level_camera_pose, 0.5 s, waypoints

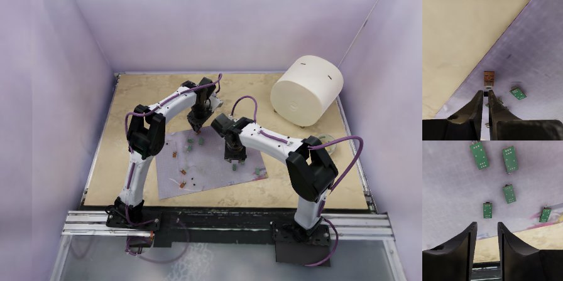R 70 854 387, 7 96 26, 100 -5 -8, 25. L -88 880 552, 6 99 11, 73 3 -68, 5. Camera 915, -3 87 48, 100 3 0
R517713347507596526600495492025 L478720388506599511573503432005

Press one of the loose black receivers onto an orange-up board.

R518709347505596528600497492026 L481720390513598515572501430002
